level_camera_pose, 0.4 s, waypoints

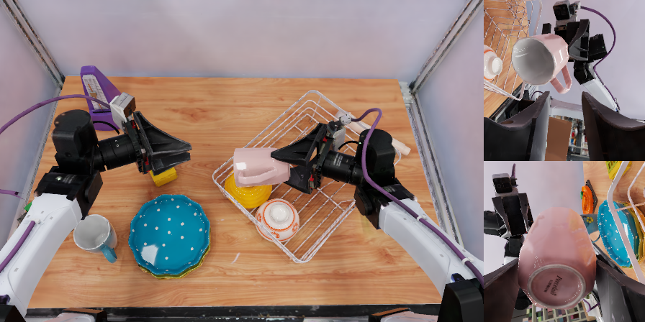R 96 651 341, -88 22 42, 19 97 -13, 75. L -101 593 340, 89 16 43, 16 -99 3, 33. Camera 891, 2 88 47, 100 -2 0
R524663335412522542519597487075 L475648335589516543516401503033

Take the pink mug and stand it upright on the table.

R521655336408503538503600499035 L478645335592505538505400501034
